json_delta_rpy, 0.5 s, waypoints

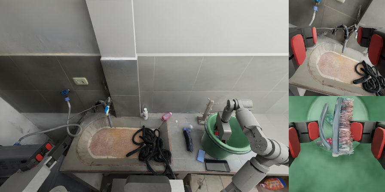R 443 -577 98, -3 -20 -98, -98 18 -1, 46. L 255 507 432, 93 2 -36, 13 -95 29, 106. Camera -46 2 1109, 70 3 -71, 2 -100 -2

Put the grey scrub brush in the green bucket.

{"right": {"position": {"x": 2.0, "y": -0.8, "z": 1.0}, "rotation": {"roll": 0.0, "pitch": -0.1, "yaw": -0.1}, "grip": 1.00}, "left": {"position": {"x": 1.0, "y": -1.9, "z": -0.8}, "rotation": {"roll": 0.1, "pitch": 0.1, "yaw": -0.1}}}
